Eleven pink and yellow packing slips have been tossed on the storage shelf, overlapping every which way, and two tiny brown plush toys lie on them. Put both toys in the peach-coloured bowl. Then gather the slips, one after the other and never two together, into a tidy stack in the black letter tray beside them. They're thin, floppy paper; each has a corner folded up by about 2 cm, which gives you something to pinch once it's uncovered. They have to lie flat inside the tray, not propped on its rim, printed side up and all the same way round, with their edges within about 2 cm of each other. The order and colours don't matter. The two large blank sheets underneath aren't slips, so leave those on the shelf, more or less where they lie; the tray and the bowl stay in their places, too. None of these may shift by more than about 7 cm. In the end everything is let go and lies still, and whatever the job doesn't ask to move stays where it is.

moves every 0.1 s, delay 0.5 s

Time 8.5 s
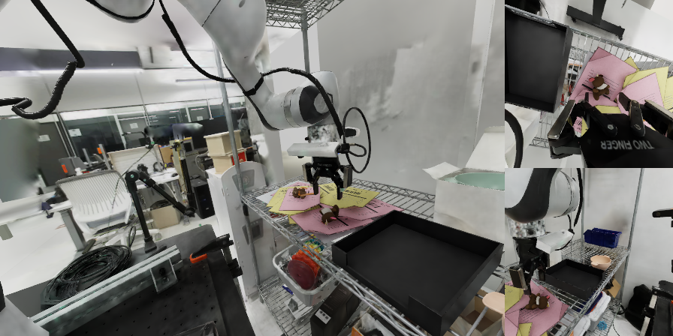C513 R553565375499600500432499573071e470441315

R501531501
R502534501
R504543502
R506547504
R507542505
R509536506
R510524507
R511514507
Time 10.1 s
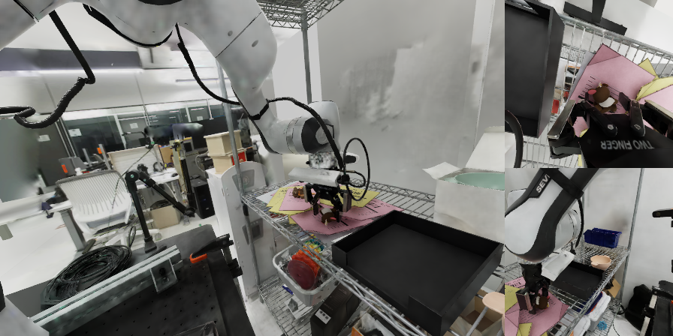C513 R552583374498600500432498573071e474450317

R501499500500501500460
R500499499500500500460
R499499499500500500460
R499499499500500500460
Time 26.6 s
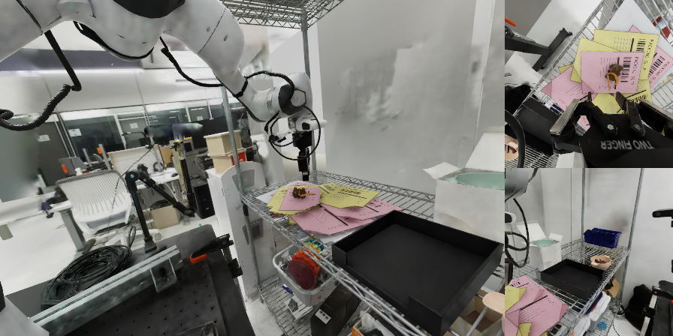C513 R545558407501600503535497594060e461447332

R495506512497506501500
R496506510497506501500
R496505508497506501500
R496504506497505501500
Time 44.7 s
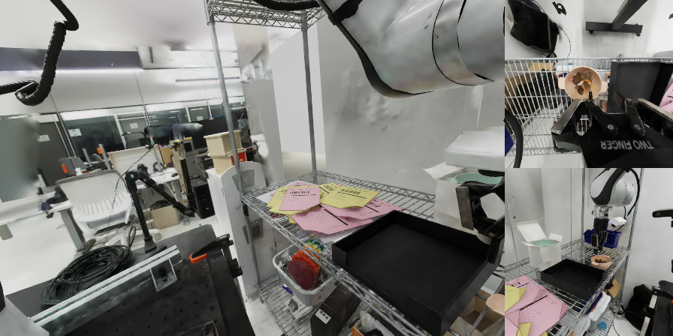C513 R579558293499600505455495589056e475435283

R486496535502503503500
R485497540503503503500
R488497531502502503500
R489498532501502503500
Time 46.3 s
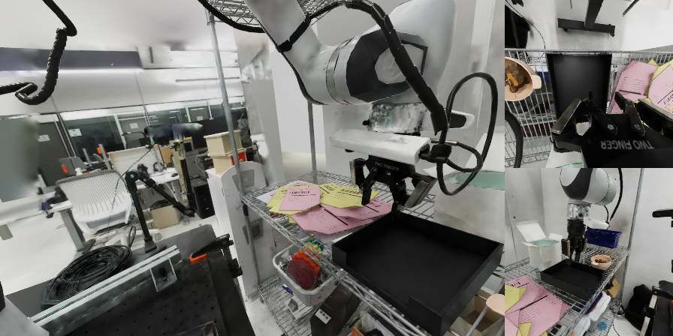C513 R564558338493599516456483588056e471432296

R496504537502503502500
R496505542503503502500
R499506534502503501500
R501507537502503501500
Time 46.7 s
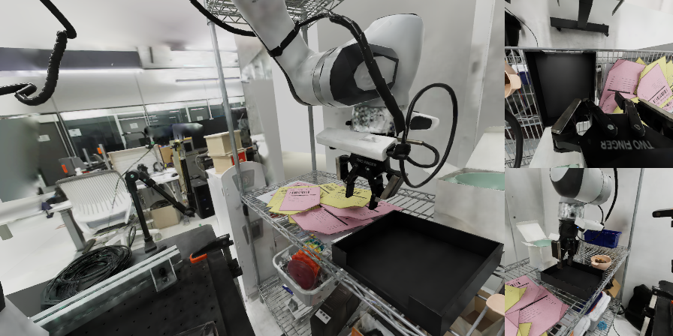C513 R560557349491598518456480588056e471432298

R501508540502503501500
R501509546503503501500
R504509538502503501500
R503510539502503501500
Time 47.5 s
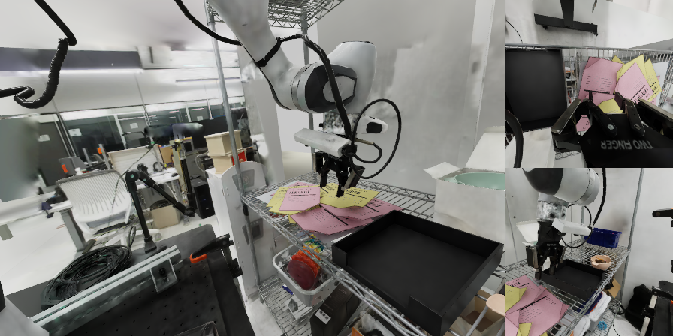C513 R551557370488597522456475586056e469433305

R504529534500503500500
R506530528500503500500
R507535523500503500500
R509536517500503500500
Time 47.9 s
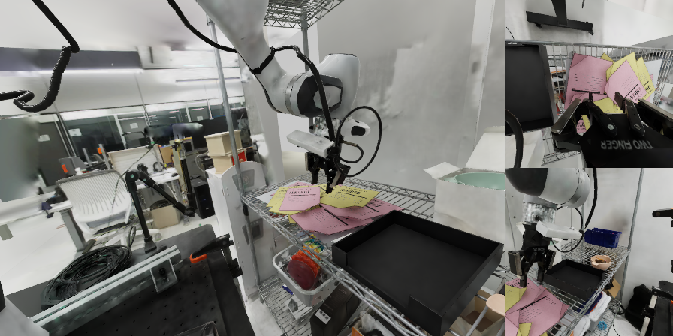C513 R548559381488596523457474586056e470436309

R511534512500503500500
R512527509499503500500
R512524509499503500500
R511520509499503500500
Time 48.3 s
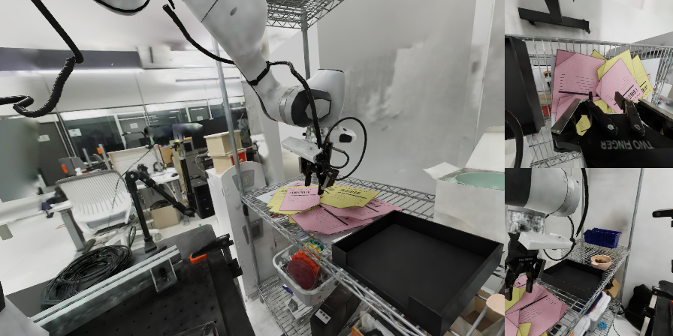C513 R546565389488596524457473586056e471440313

R511519508499503500500
R510519507
R510518507
R511516506
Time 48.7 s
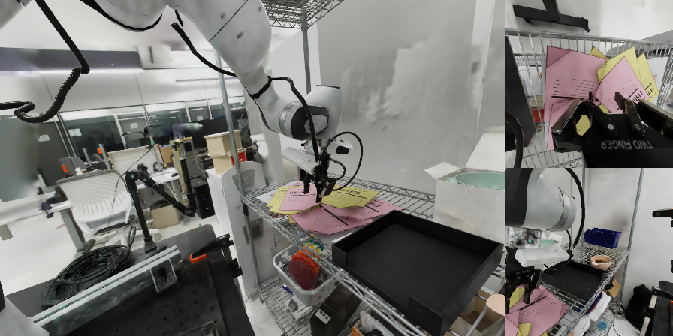C513 R545572391487596524457473586056e472445315

R511515506
R510516505
R510514505
R510513504
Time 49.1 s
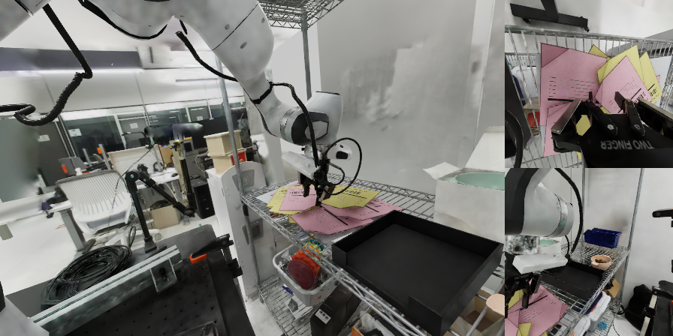C513 R545575392487596524458473586056e473448316

R510510504
R511509503
R511508503
R511508503
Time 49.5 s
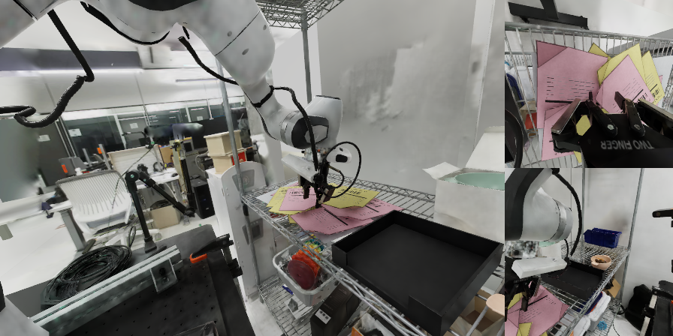C513 R545577393487596524458473586056e474450317

R509507502
R508505501
R505502500
R503500499
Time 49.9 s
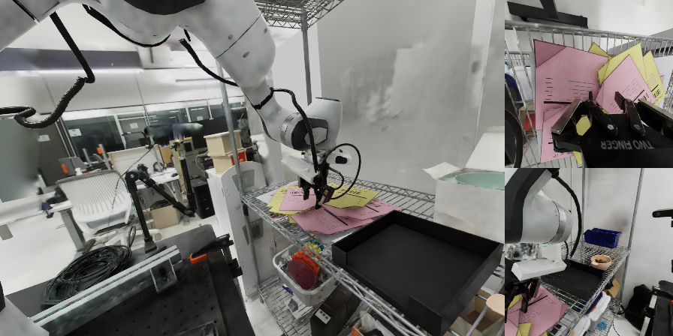C513 R545578393487596524458472587056e474451317

R500498499
R498498498
R497498498
R497498498
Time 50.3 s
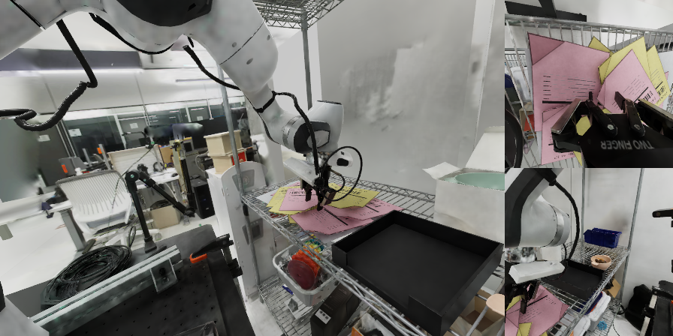C513 R547580394488596524460473588056e475453318

R498498498
R498498498
R499498499
R499498499
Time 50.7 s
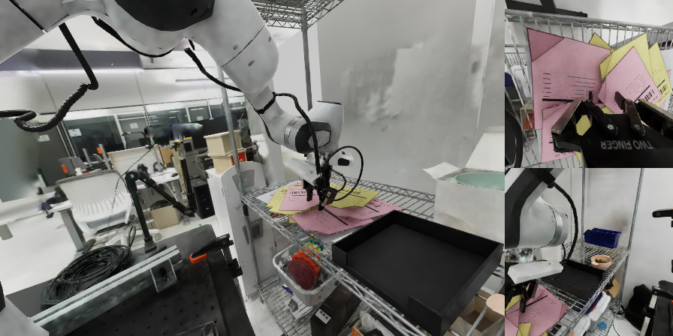C513 R548580394488596524460474588056e475454318

R499498499
R499498499
R499498499
R499498499
R499499499
hold
R498500499
R498501499
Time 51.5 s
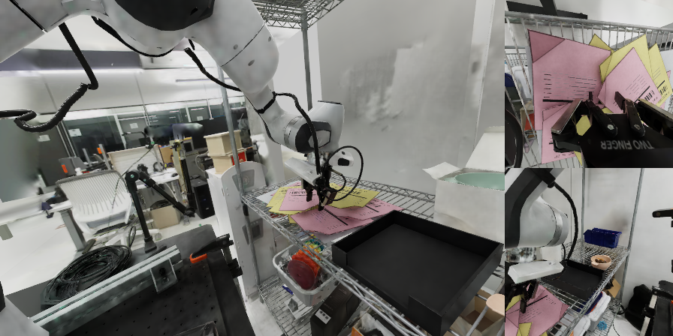C513 R548580394488596523460474588056e475454318

R498500499500500500460
R498500499500500500460
R499500499500500499460
R500499499501500499460
R500499500501500499465
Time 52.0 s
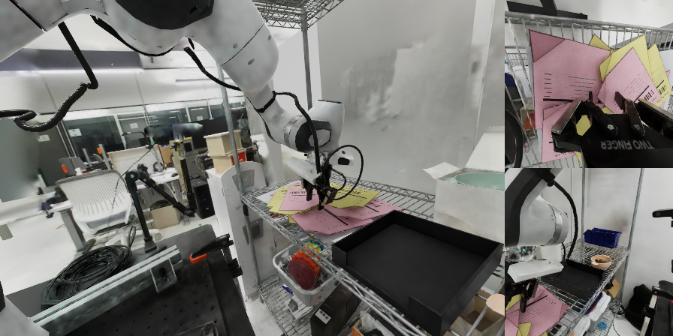C513 R548580394488596523460474588056e475454318

R501499500501500499474
R502500501501500499483
R502501501501500499493
R502501501
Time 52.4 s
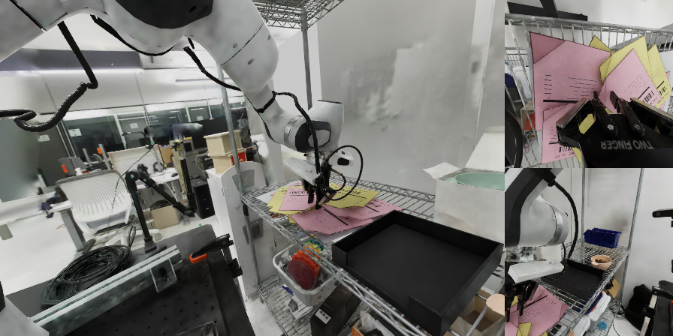C513 R547580393488596523459474588026e475453318

hold
R500489502500501500500
R499478504500502500497
R499457506500504500497
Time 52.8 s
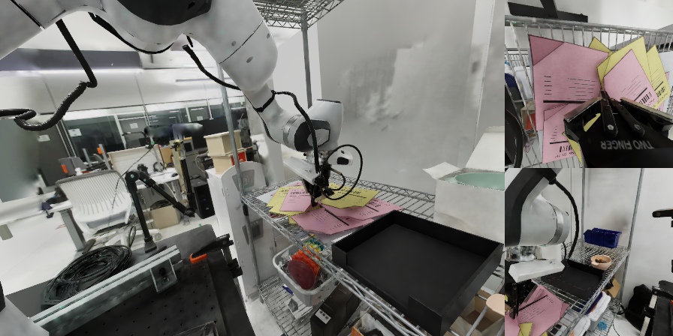C513 R547580393488597523459474588002e474453318

R497440508500506501497
R496427507500508502497
R494421506499508503497
R495420504499511503497
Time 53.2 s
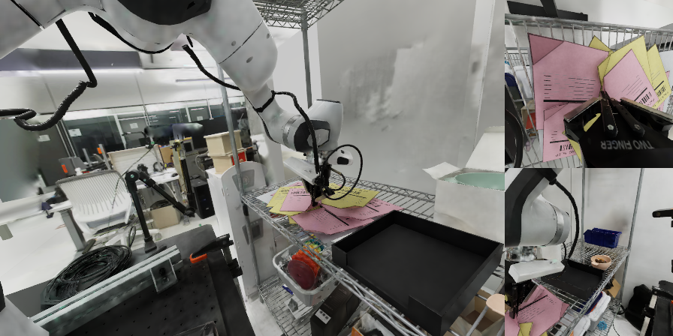C513 R548577394490597524459474588002e473450318

R497422502499514503497
R500425499499518503497
R503427498499520503497
R504432497500521504497
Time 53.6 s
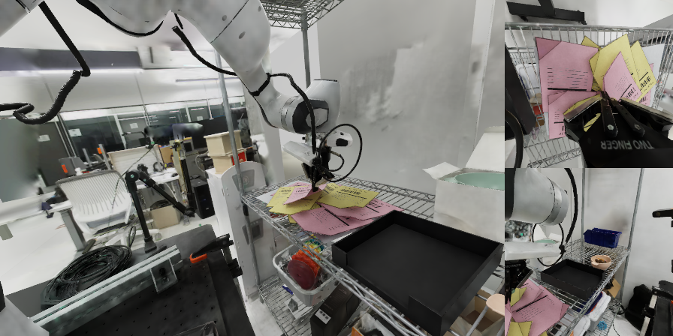C513 R550560396492596525464474589002e470443316

R506436498500520504497
R506446499500518504497
R507453500500515503497
R504470503500510503497
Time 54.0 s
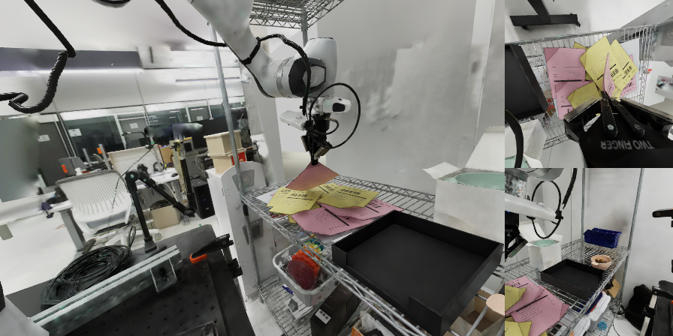C513 R552537397496597526477474594002e464432314

R501484505500506503497
R499495507500504503497
R499499507500502503497
R499500507500502503497
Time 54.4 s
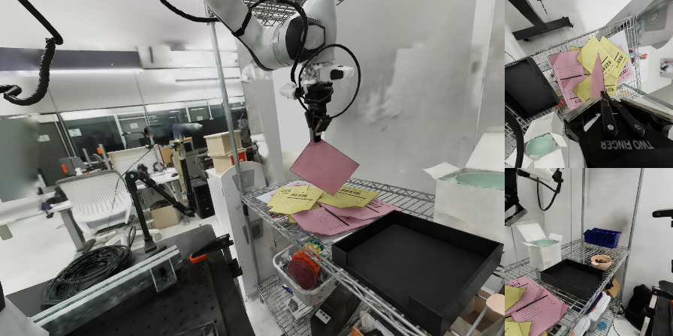C513 R555519394501597526494474596002e459426311

R499500507500501503497
R500499507
R502500507
R503501505
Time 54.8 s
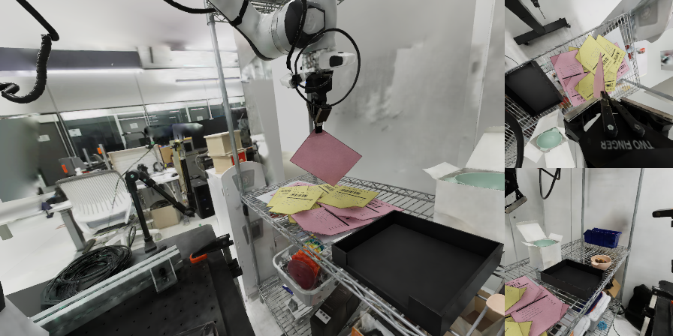C513 R556515394502597526499474597002e458424311

R503502503
R502502501
hold
hold
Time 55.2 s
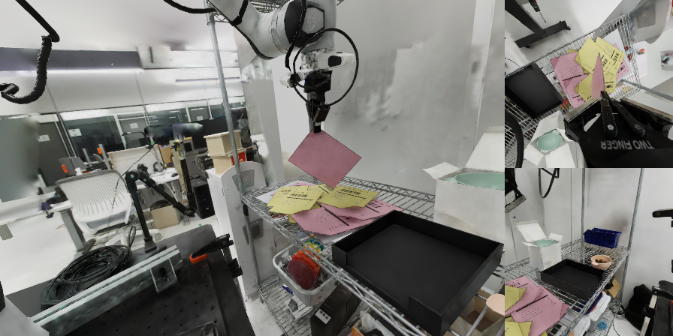C513 R555515395500597526500474597002e458425312

R499498499
R499498499
R498499499
R498499499
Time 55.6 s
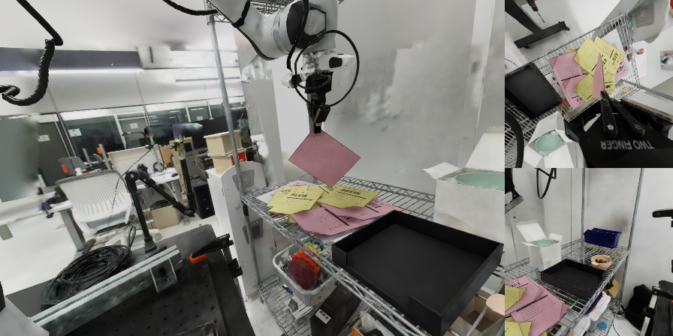C513 R556516396499597526500474597002e459426312

R498499499
R498499499
R498499499
R498499499
R498499499
R498499499
R498499499
R498499499
R498500499
R498500499
R499501499
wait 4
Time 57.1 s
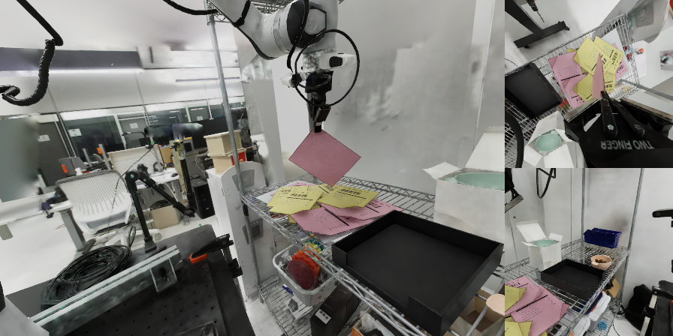C513 R556515396500597526500474597002e459426312

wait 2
R506500486501504500497
R511501472501507501497
R512501471501507500497
R516501464501509500498
R516501462501510500498
R517502458501511500497
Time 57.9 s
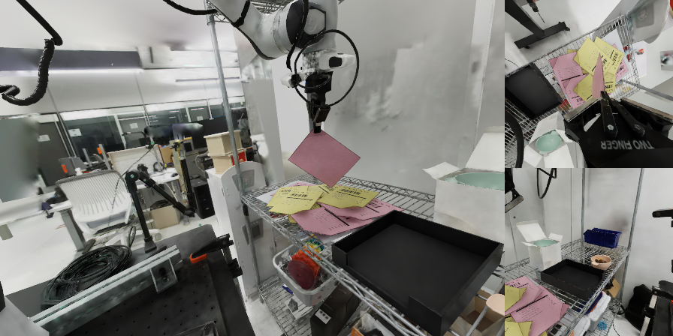C513 R556515395499597526501474597002e459425311

R514502467501509500498
R514502466501509500497
R514503465501510500498
R516503460501511500498
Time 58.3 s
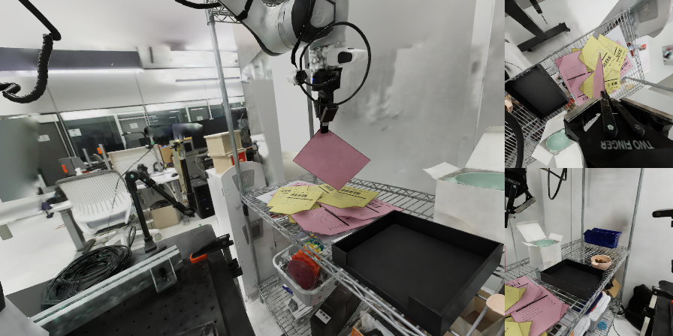C513 R559516385500597526508474596002e459424309

R513503468501509500497
R513503466501508500497
R514504465501508500498
R516506461501508500497
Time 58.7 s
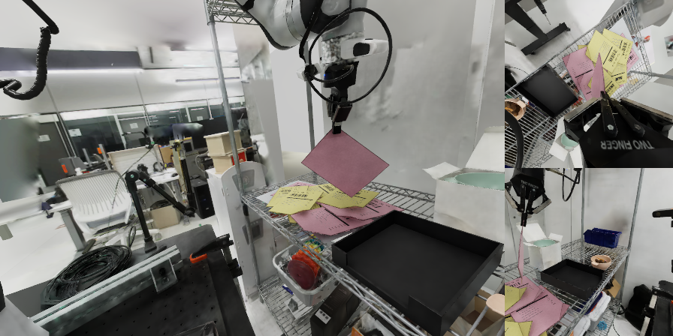C513 R563516374501597526517474595002e459422305

R513505468501506499497
R513508467501504499498
R512510465
R512512461
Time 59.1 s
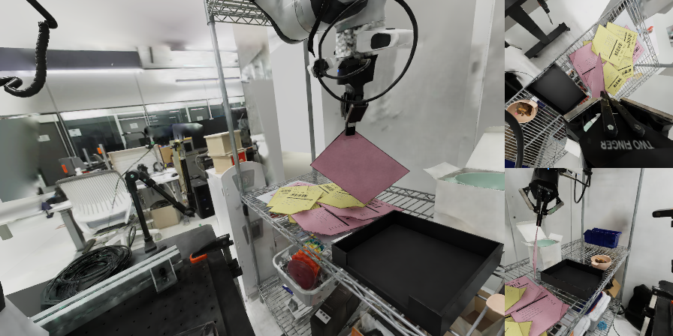C513 R567517363502597526525475593002e459421302

R511510468
R508515469
R505520470
R502526467
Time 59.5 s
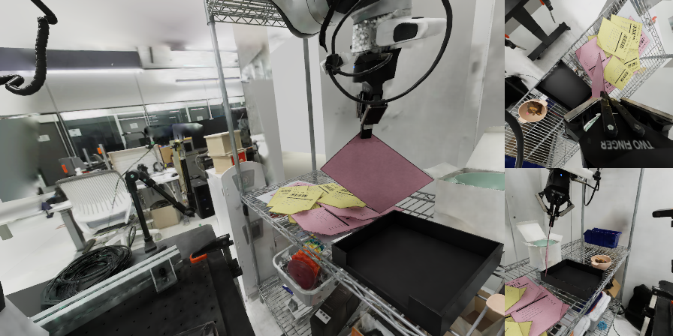C513 R571520350502597526531475592002e460421298

R502522473
R501524473
R500526473501498498498
R499530470501498497498
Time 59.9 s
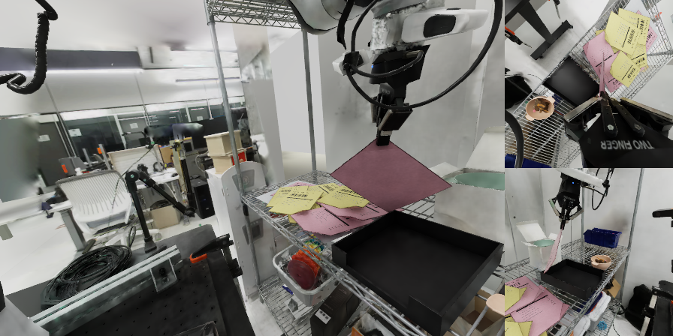C513 R572525340502597526531475592002e461421296

R500525475
R499528475
R498530476
R497535474
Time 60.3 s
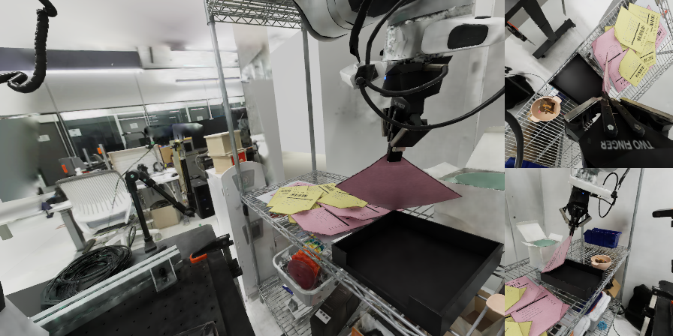C513 R571531332502596526531475592002e462421293

R499530479
R500533480
R501536481
R501541480
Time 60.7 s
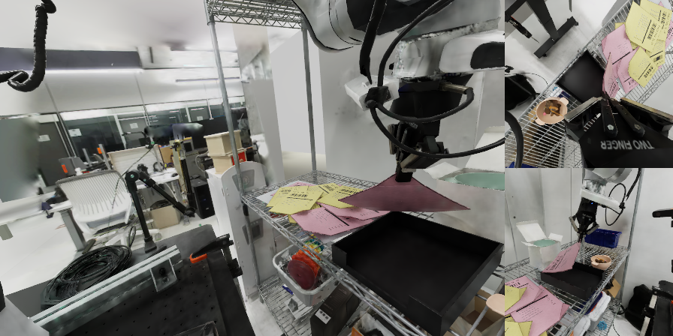C513 R569539324502596527531474592002e462421291

R503535485
R504538486
R505540488
R505540489
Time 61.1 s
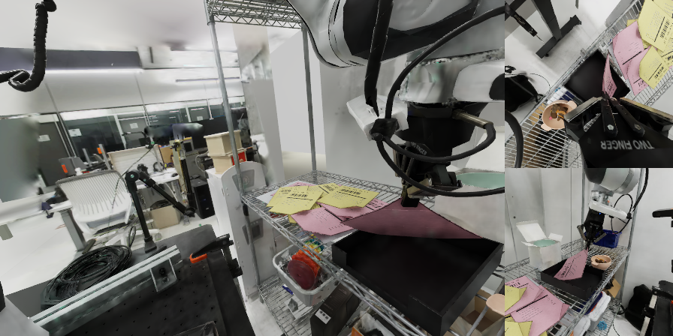C513 R566548317502596526531474592002e464422290

R506540490
R507537493
R508532495
R509526498
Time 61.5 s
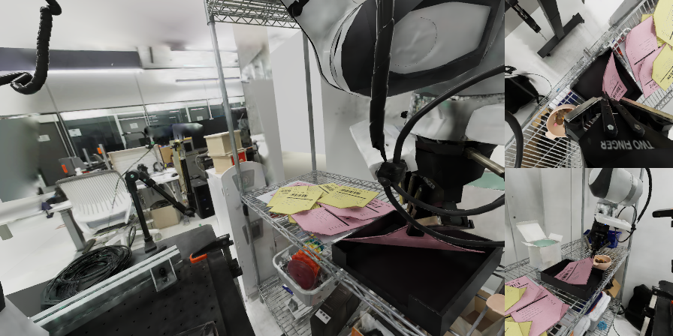C513 R564558311502596526531474592002e467425288

R510521499
R511518500
R512516501
R512516501
